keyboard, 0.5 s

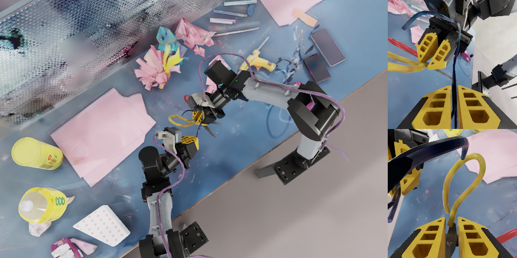R 14 1063 254, -67 52 -53, -46 27 85, 12. L 2 1023 178, 70 26 66, 65 -62 -45, 4. Camera 1167, 0 98 20, 100 0 0

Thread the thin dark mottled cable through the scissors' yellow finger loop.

R> d2 f4 w5 i2 j1 x12 L> a1 f8 s5 k4 l1 x4
